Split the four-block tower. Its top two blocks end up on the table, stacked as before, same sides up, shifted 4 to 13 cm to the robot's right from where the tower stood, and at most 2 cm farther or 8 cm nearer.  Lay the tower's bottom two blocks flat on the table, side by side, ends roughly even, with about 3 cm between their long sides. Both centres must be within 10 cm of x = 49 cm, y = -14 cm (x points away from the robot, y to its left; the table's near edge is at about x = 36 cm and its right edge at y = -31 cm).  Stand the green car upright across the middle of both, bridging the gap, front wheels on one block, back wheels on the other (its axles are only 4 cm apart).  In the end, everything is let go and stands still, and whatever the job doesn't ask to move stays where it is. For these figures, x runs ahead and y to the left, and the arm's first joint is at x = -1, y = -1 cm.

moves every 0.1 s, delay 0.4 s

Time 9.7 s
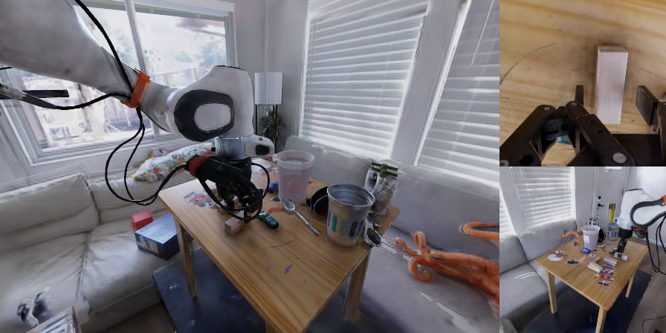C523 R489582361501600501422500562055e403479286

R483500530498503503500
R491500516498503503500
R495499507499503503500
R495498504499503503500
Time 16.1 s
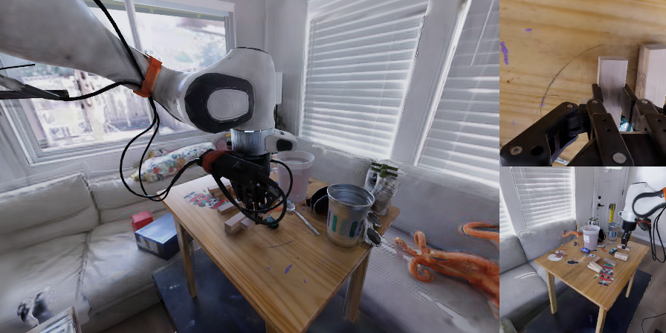C523 R501579349500600502425499567024e404479284

R512508475
R511509479
R509512486
R508515493
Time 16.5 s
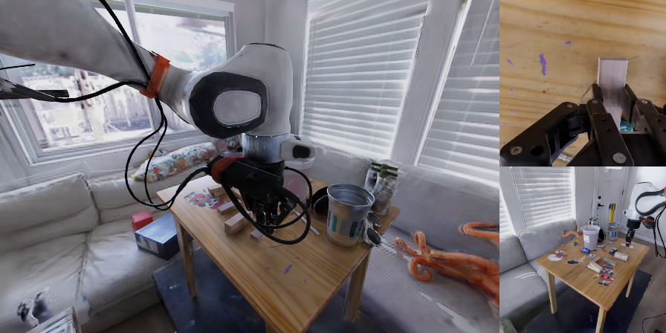C523 R506579339500600502425499567024e405479283

R507517497
R506516499
R506515499
R506513499
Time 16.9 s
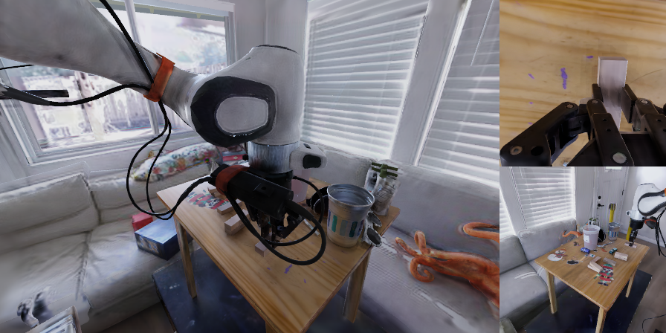C523 R508582333499600501425498567024e405480283

R506513498
R506512498
R506509498
R506506499
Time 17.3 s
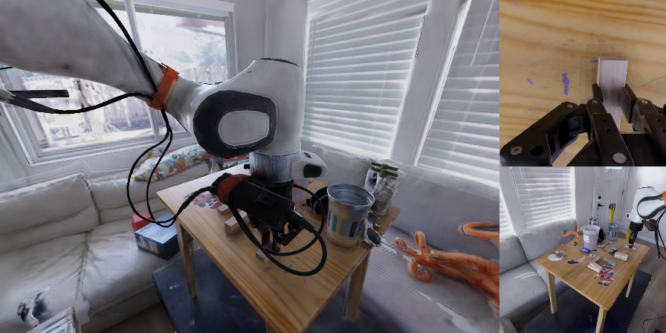C523 R508586333499600501425498566024e407480283

R506504500
R505503500
R505503500
R505503500
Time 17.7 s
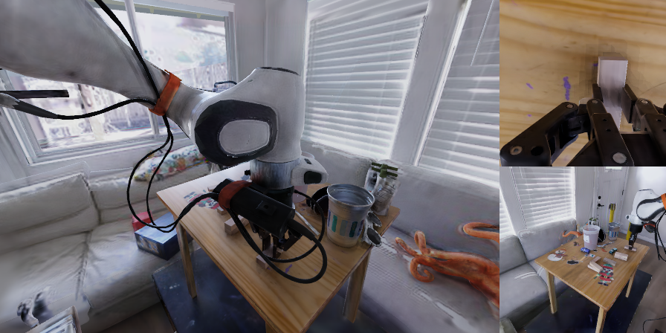C523 R508588333499600501425499566024e407480284

R505503500
R504502500
R503501500
R502499501
R502498501
R502498501
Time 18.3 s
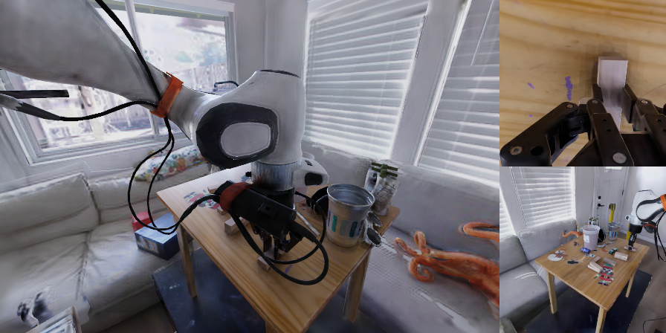C523 R509589332499600500425499566024e408480284

R501498501
hold
hold
hold
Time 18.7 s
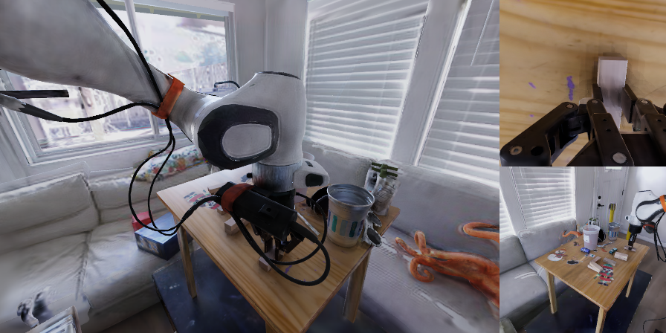C523 R510589333500600500425500566024e408480285

R498500500499501500531
R498500500499501500531
R497487502500501500531
R496474504500501500522
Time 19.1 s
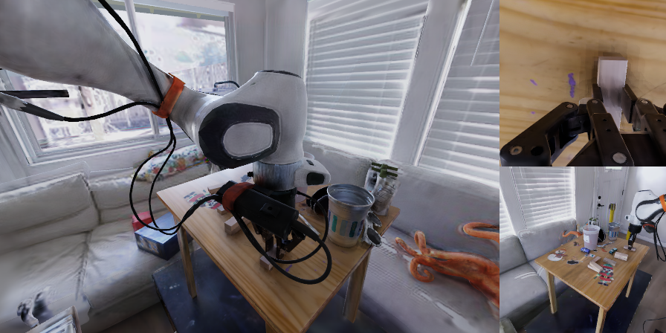C523 R510589333500600500425500566024e409480285

R486467519500501500512
R475464533
R461474553
R451484565
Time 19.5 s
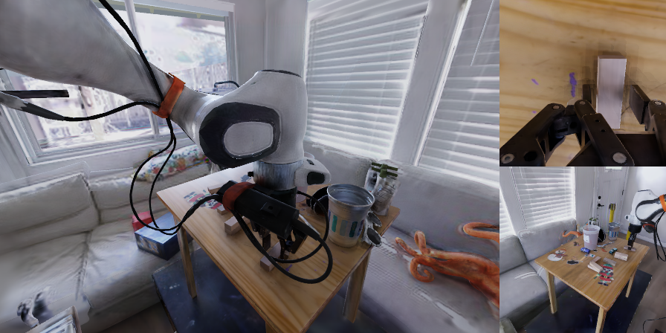C523 R511587333500600500425500566052e408480285

R446492571
R445497572
R447498570
R449498569
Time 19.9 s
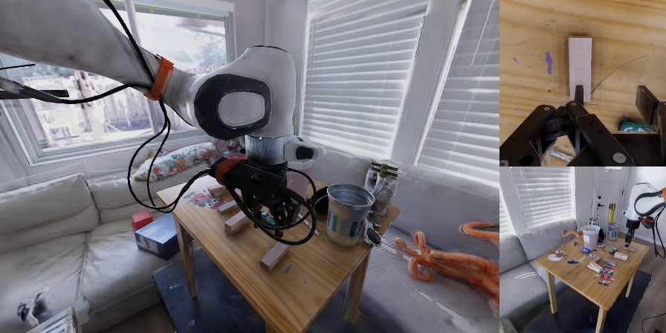C523 R504579346501600500425501566055e405480285

R459499558
R467500548501502503500
R480501529501502503500
R489501516501502503500
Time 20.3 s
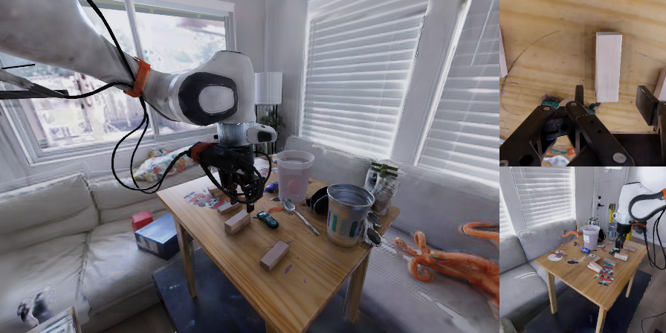C523 R488578367502600499424502565055e403480287

R493500507501502503500
R494500504501502503500
R493499504501502503500
R493499504501502503500
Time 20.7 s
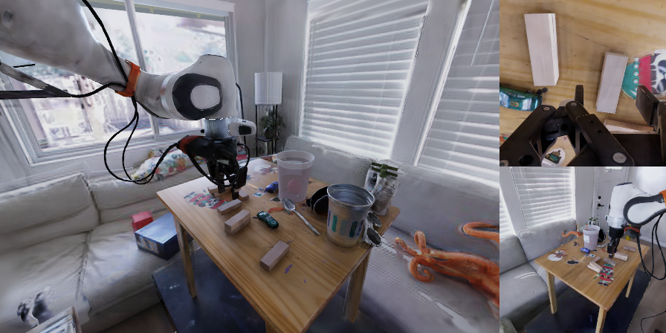C523 R481578378503600499424502565055e404480290

R494499503
R496500502
R498500502
hold
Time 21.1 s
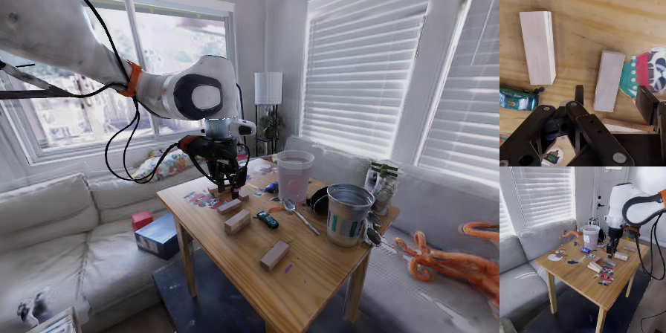C523 R481578379501600500425501566055e404480291

hold
hold
hold
hold
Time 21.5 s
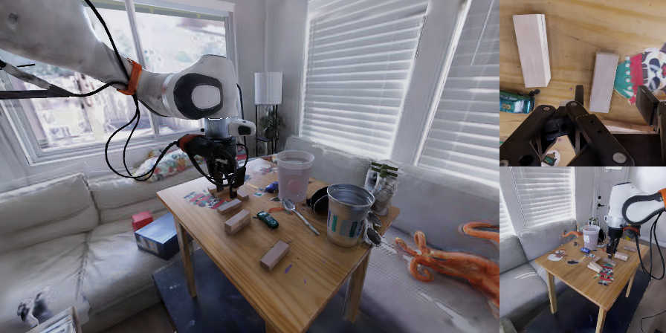C523 R480578379500600500426500567055e404480291

R501509500500502500500
R502516500500504500500
R502519501500504500500
R503520501500504499500
R504519502501503499500
R504517501501503498500
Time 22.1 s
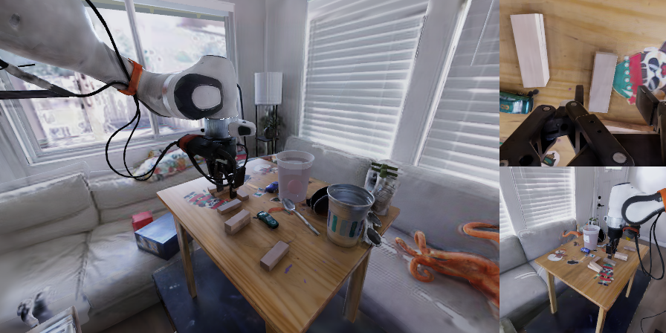C523 R480579379499600500427500568055e405480292

R503515500502503498500
R503514500502502498500
R503513499502502498500
R503513499502502498500
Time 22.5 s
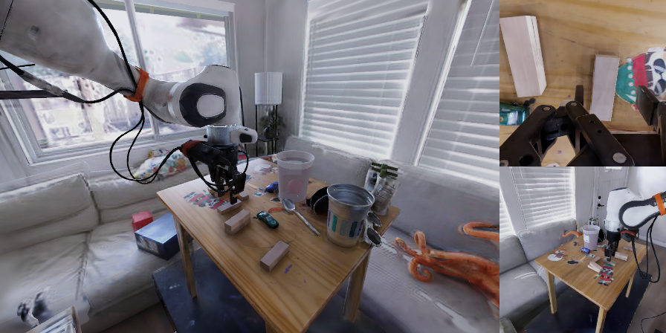C523 R480584380498600498429500571055e407481294

R503511499501502498500
R502509498
R502506498
R503504498502500497500
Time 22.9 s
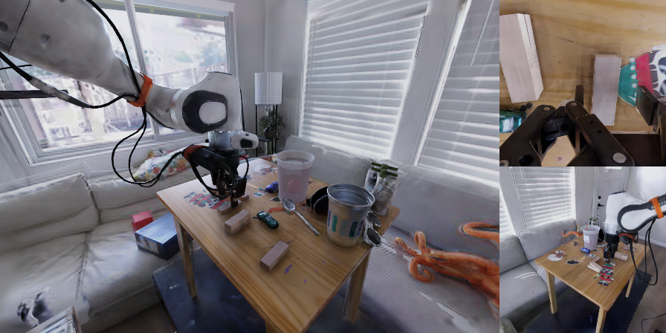C523 R480587380498600499431500572055e408481295

R503503498502500497500
R502503498502500497500
R501503497
R500501496
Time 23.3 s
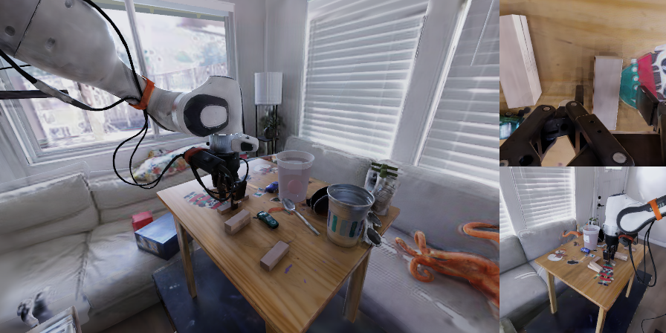C523 R480588381497600498432500573055e409481295

R500499496
R500497497
R500497498
R500497498
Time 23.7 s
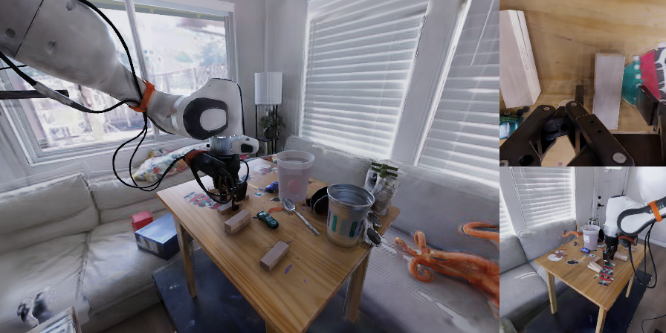C523 R481590381499600500432499573055e409481295

hold
hold
hold
hold
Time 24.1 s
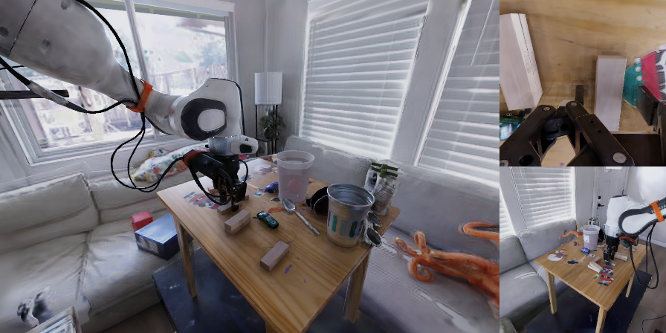C523 R481589380500600501432499573055e408481294

hold
hold
R500501501500500501460
R500501501500500501460
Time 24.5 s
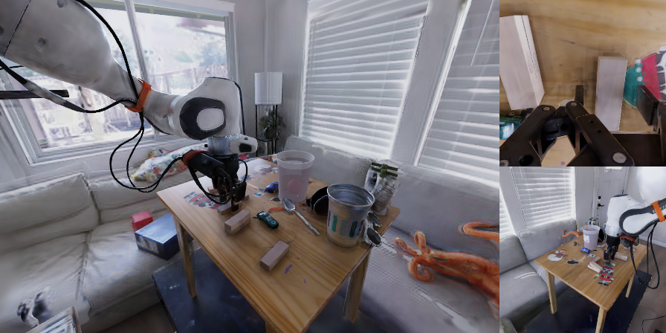C523 R481589380500600500432500573055e408481294

R500501501500500501460
R500501501500500501460
R500501501500500501469
R500501501500500501476
R500489500500500501476
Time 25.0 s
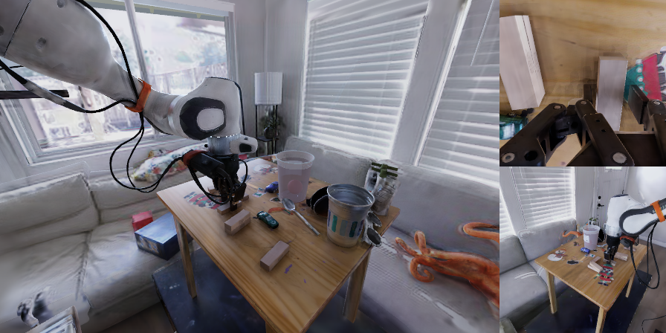C523 R481589380500600500432500573031e408481294

R501477499500500501476
R505467491500499501490
R508461482500498500490
R513468469500497500490
R516477460500496500490
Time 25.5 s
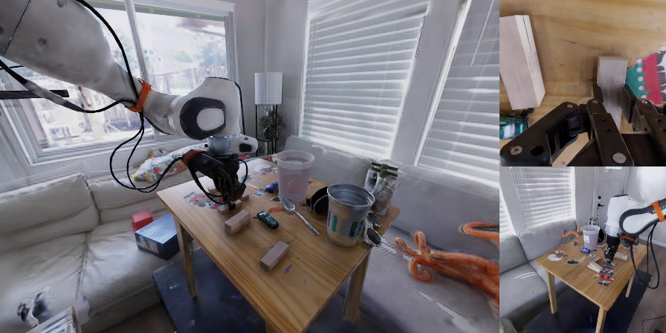C523 R481588380500600500432500573024e407481293

R517487458500496501490
R516494455500495501490
R515497454500495501490
R514497455500495501490
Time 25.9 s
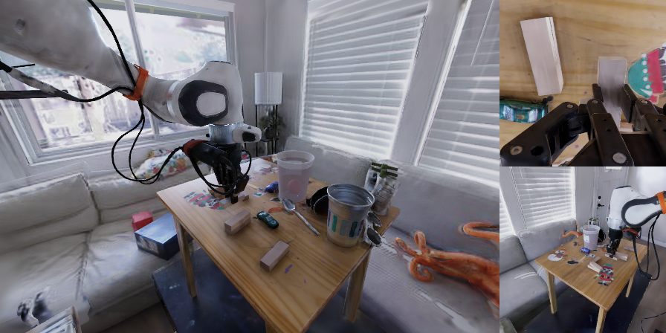C523 R485579374501600500431500573024e405480290

R514496454500495500490
R514496453500494500490
R513496454500494500490
R511502458500495500490
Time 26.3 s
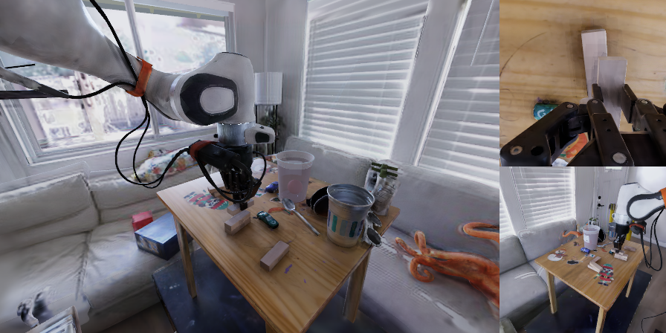C523 R492579362500600500430500571024e404480287

R509507464500495500490
R507510471500495499490
R504507482500496499490
R502509490501496498490
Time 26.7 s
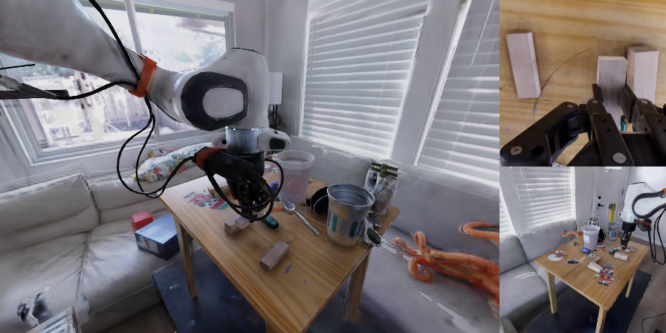C523 R498579349499600500428500569024e403479284

R501510495501497498490
R501511496501497498490
R502511496501497498490
R503510496501497498490
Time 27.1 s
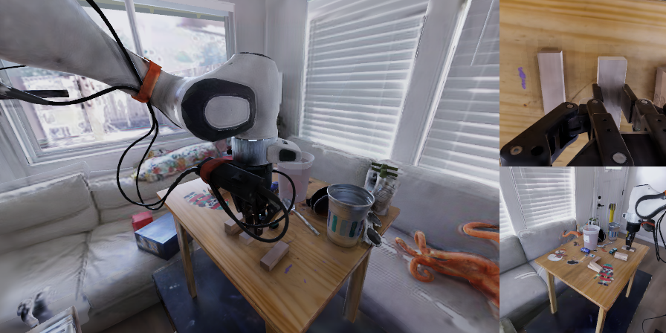C523 R499582342498600499427499568024e403479283

R504510496
R505510496
R505510497
R505508497
